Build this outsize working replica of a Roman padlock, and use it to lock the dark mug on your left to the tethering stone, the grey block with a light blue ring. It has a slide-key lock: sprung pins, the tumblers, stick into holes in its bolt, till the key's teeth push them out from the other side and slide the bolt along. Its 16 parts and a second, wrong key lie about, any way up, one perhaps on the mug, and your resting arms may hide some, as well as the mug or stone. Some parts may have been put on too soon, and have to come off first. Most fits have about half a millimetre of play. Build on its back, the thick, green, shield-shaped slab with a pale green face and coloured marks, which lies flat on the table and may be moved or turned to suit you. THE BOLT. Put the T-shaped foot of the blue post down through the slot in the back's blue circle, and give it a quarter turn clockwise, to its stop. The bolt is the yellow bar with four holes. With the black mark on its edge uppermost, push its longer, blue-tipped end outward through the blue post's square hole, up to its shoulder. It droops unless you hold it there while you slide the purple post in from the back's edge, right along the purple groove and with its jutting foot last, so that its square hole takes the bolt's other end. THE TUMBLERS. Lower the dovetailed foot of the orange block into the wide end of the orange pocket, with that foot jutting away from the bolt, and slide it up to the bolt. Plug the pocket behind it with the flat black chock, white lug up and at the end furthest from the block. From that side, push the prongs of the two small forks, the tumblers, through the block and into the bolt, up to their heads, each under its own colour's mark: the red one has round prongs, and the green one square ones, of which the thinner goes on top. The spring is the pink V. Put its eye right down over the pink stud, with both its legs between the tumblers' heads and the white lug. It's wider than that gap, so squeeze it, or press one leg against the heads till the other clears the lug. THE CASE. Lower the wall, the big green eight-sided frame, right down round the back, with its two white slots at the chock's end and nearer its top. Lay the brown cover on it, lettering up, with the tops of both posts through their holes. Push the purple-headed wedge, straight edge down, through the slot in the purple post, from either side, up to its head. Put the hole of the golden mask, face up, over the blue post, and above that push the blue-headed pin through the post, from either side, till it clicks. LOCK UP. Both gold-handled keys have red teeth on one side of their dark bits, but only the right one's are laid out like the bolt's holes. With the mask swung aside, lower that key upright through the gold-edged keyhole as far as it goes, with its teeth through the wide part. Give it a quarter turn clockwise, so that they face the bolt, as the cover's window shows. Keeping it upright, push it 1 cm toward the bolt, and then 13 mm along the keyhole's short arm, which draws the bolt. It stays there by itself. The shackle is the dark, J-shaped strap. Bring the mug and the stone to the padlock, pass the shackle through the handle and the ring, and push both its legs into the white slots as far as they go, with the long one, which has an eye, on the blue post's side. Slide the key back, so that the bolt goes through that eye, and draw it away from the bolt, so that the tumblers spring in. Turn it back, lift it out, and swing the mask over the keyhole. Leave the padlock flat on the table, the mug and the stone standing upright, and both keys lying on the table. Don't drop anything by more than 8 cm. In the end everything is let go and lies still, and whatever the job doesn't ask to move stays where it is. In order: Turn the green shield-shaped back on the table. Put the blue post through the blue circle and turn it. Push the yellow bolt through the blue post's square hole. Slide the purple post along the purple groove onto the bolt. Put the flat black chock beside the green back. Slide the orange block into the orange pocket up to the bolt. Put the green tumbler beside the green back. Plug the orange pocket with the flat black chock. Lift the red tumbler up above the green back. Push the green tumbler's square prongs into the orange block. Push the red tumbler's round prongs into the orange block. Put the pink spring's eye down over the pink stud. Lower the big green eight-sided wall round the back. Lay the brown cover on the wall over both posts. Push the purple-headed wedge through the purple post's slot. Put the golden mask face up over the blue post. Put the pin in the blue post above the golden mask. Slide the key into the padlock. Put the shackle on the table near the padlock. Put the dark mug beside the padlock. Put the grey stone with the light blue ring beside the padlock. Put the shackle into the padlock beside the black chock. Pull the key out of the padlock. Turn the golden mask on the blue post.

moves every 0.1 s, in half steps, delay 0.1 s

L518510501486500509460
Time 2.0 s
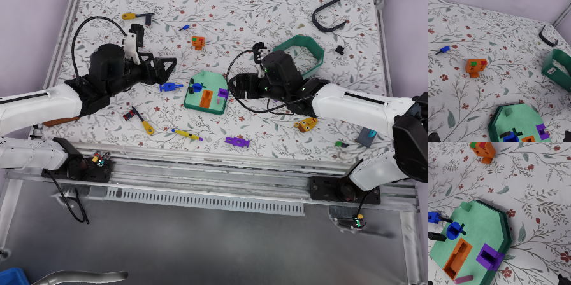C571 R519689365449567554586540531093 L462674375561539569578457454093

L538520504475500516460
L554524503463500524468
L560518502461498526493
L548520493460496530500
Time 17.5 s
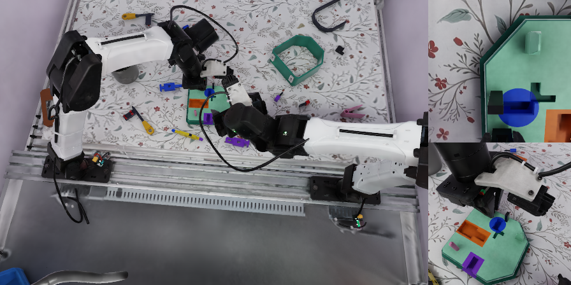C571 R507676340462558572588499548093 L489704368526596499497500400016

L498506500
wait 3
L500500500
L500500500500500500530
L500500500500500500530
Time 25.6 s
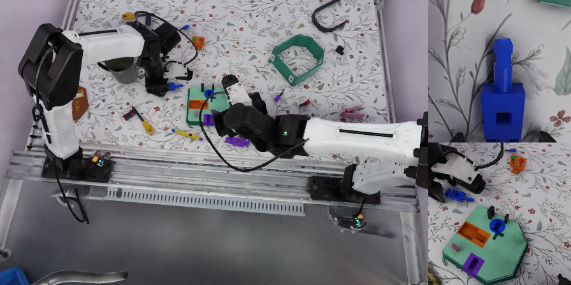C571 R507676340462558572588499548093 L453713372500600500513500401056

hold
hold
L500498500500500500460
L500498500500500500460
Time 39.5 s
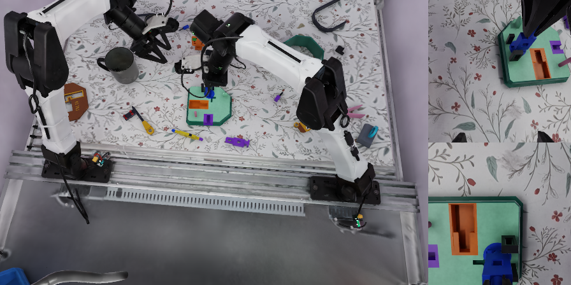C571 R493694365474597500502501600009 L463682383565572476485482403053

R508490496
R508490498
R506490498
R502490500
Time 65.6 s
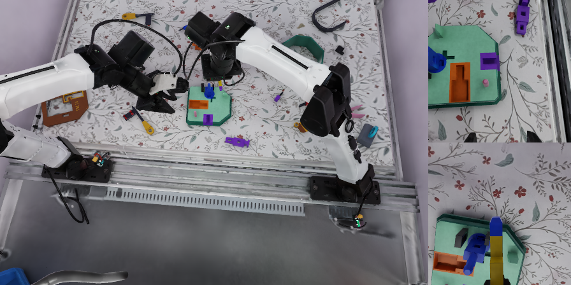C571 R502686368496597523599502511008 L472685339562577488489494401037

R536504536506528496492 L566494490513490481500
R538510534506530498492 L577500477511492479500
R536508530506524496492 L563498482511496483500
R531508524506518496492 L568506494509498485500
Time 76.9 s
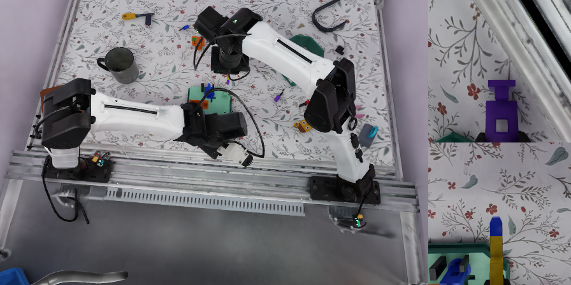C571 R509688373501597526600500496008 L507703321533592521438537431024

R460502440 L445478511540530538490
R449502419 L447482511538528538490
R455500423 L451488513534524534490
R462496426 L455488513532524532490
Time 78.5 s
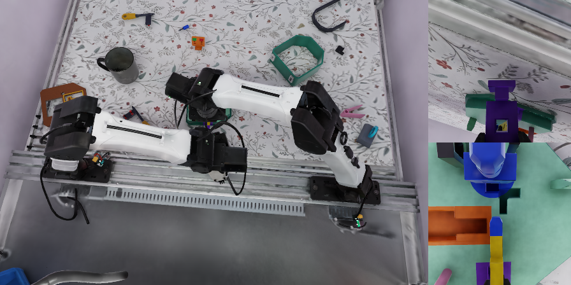C571 R494705344503597522600497497008 L497698321511582556404523484024

R497488520508502506492 L463484514530522538490
R501492520508502504492 L463482514530522538490
R502488526508502504492 L463480514528520536490
R504490530506502502492 L465480516528520536490
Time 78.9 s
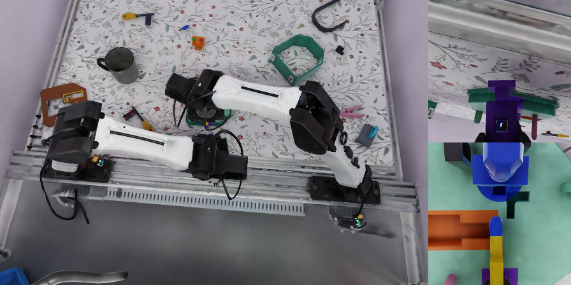C571 R492706344501597523600499497008 L496697321509577563401515495024

R508490532506502500492 L467482516526518535490
R508490528506502500492 L469484516522514529490
R505490522 L471488516518510525490
R503490518506498500492 L473488516513506521490
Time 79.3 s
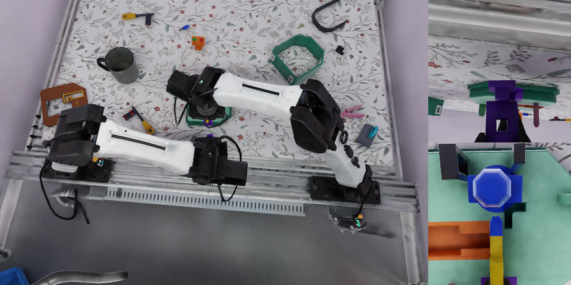C571 R493706346501597523600500496008 L496696321508574567400509502024

R501490516506498500492 L473490516513504519490
R503490516506498500492 L473490514511504517490
R503492514 L475492514511504517490
R503492512 L475494512509502515490
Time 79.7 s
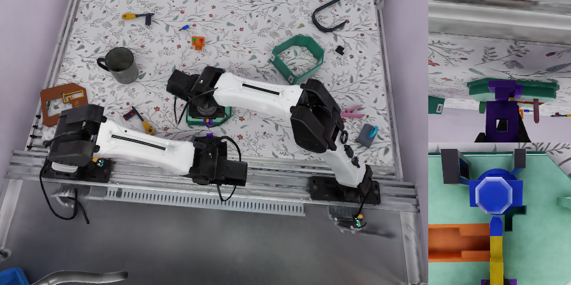C571 R493706347501597525600500496008 L495695322507573568400506503024

R500492508 L481496509507502514490
R498494504 L486498505504500508490
R498494500 L492500502
R498494500
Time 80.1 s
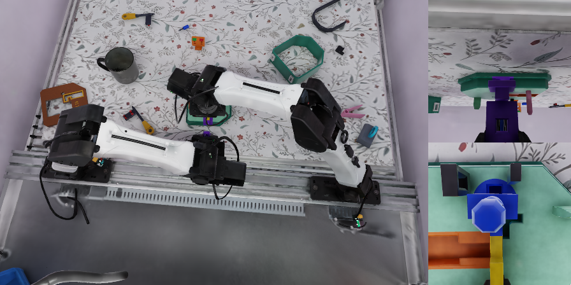C571 R494706348502597526600499496008 L492695323503571571400501504024

R498494500
R498494500
R498494500
R498494500
R498494500
R498494498
R498494500
R498494500
R498494500
R498494500
R498494500
R498494500
R498496500
R498496500
R498496500
R498494502
R498496502
hold
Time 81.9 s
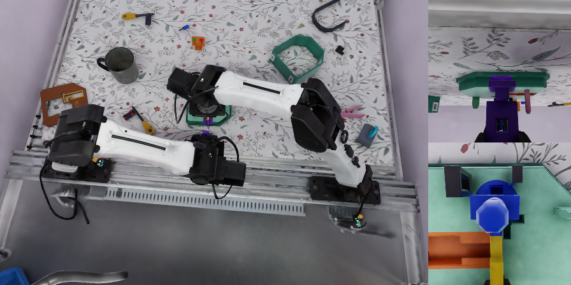C571 R493705349501596526600500497008 L492695323503570571400501504024

hold
R502500502
R502500504
R502500504
hold
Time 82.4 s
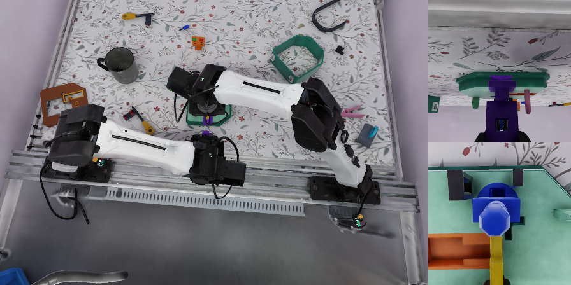C571 R493705349501596526600500496008 L492695323503570571400501504024

R500500502
R498500502
R498502502
R500502502
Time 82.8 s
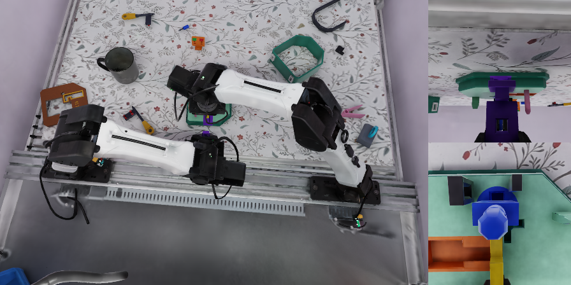C571 R493705350500596526600501496008 L492695323503570571400500504024

R500504504
R500504504
R500504506
R500504506
R500504506
R500504506
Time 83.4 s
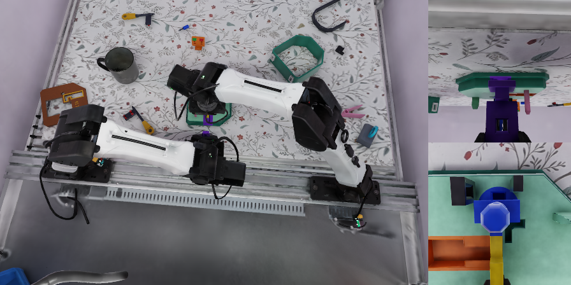C571 R493704350500597526600501497008 L492695323503571571400500504024

R502504506
R502506506
R502506506
R502506506
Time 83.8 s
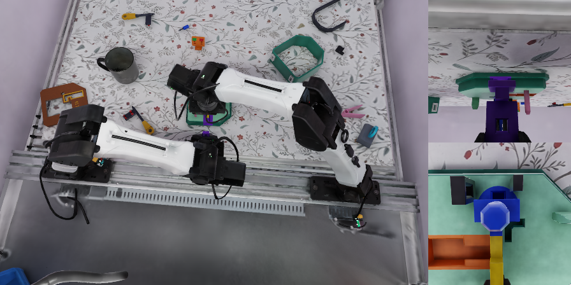C571 R493704350500597525600500497008 L492695323503571571400500504024

R502506506
R502506506
R502506504
R500506504
R502506504
R500506504
R500506504
R500504504
R500504504
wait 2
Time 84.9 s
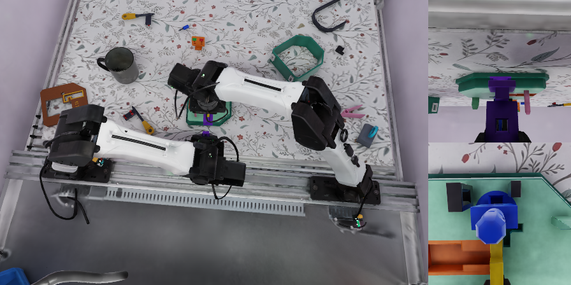C571 R494705351501597525600500496008 L492695323503571571400500504024

hold
R500502500500500498492
R500502504
R500500504
R502500502
R502500502
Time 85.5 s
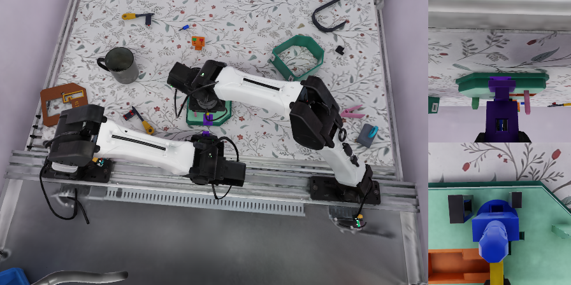C571 R493705353501596527600500495008 L492695323503571571400500504024

R502500504
R502500508
R503500514
R503500518
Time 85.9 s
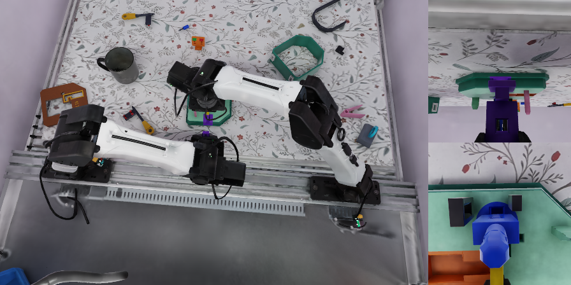C571 R493705353502596526600499496008 L492695323503571571400500504024

R503500522
R501500522
R501500520
R501502520
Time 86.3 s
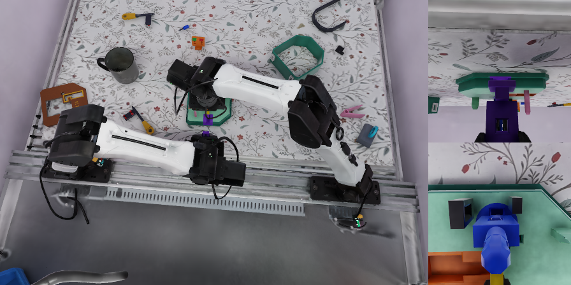C571 R494705353503597525600498497008 L492695323503571571400500504024

R501502520
R501502518
R501502518
R501502518
R501502518
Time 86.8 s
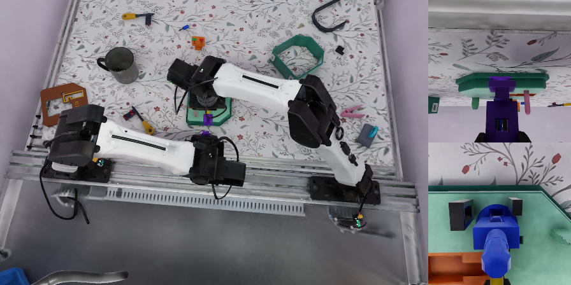C571 R494705353502597524600498497008 L492695323503571571400500504024

R501502516
R501502510
hold
R500500496
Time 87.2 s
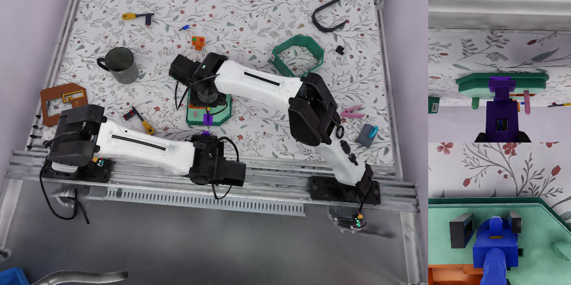C571 R494705356501597525600500496008 L492695323503571571400500504024

R500500496
R498500492 L501504522
R497502488500498498492 L502510542
R497500490 L502508542
R497500488 L505504550
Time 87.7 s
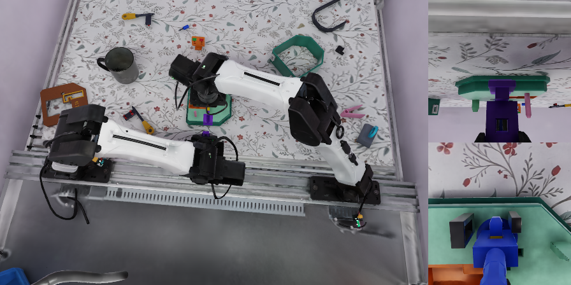C571 R494705356501597525600500496008 L492697325502571571400499504024

R497500488 L507500548
R497502488 L506498538
R497500488 L506498536502500498490
R497502488 L508496532
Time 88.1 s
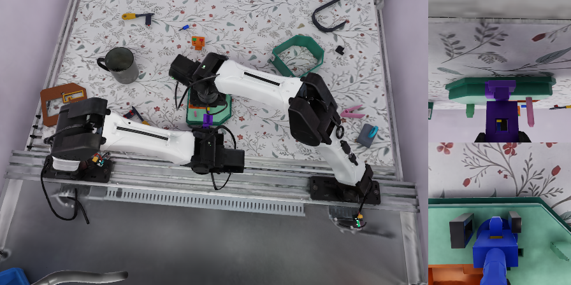C571 R494705356501597525600500496008 L492699331502571571400499503024

R497502488 L508494528
R497500488 L504498528
R497500488 L502500526
R497502488 L501502524
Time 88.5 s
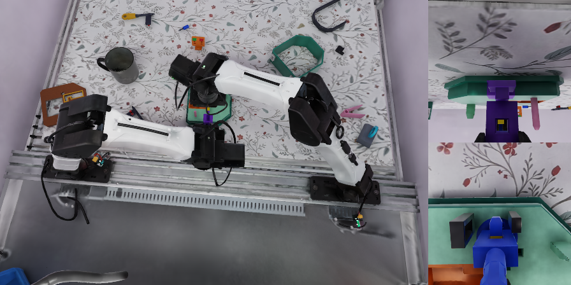C571 R494705356501597525600500496008 L492699333502571571400500504024

R497500490 L501502522
R500500492 L503504524
R500500494 L503506522
R500500494 L503502520
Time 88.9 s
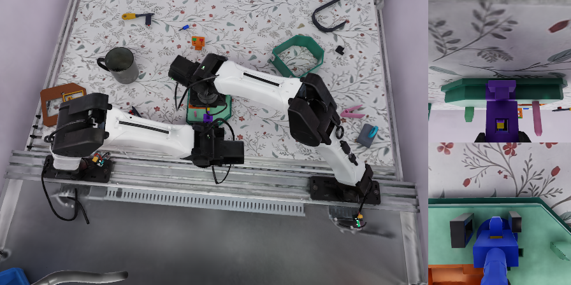C571 R494705356502597526600499497008 L493700335503571571400500504024

R500500494 L501500516
R500500494 L501500512
R500500494 L499500512
R500500494 L499498512
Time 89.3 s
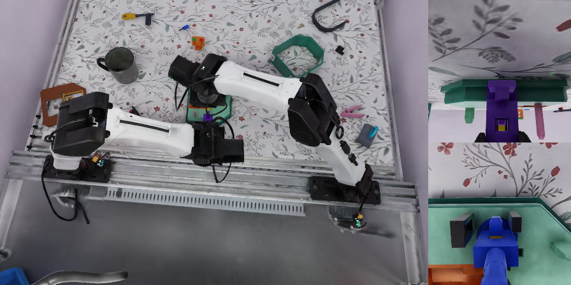C571 R494705356502597526600499497008 L493701336503571571400500504024

R500500494 L499498512
R500500494 L499498510
R502500494 L500498506
R500500494
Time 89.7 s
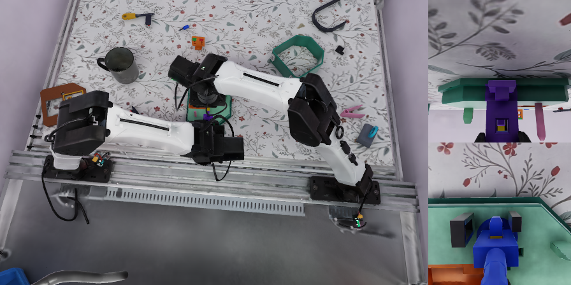C571 R494705356502597526600499496008 L493701337503571571400500503024

R500500496
R500500496
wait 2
R500500496 L502500498
R500500494 L502502496
R500500494 L502502496
R502500494 L502502496
R502500496 L500500500
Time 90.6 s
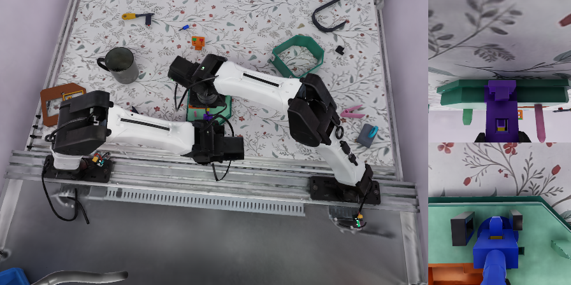C571 R494705356502597526600499496008 L493701337502571571400500504024

R502500494 L500498504
R502500496 L500498504
R502500494 L498498504
R502500494 L498500504
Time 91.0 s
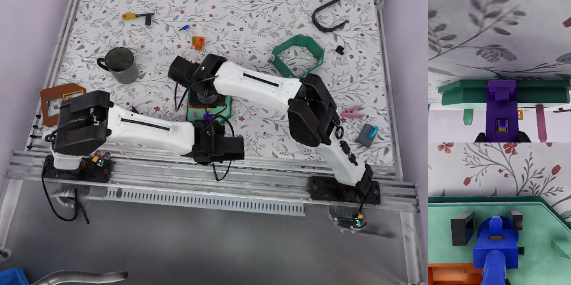C571 R494705356502597526600499496008 L493701337503571571400500504024

R502500496 L496500506
R502500496 L496498506
R502500496 L496498508
R502500496 L496498508
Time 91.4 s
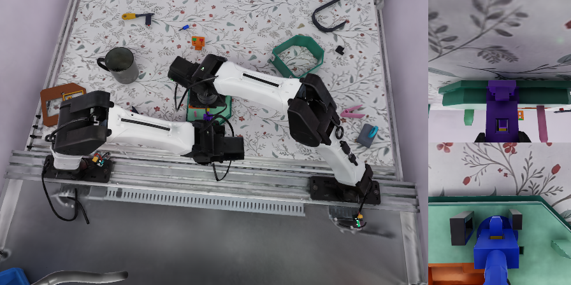C571 R494705355502597526600499496008 L493701337503571571400500504024

R502500496 L497498510
L497498510
L497498510
L496498508
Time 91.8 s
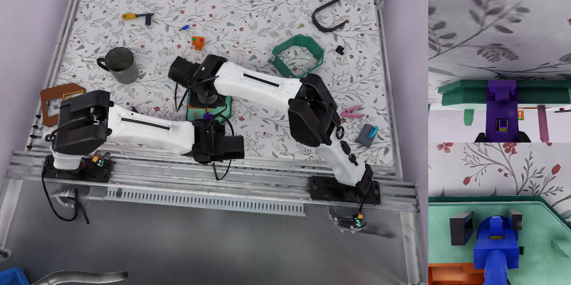C571 R494705355502596526600499496008 L493701337503570571400500504024

L497498510
L497498510
L497498510
L497498510
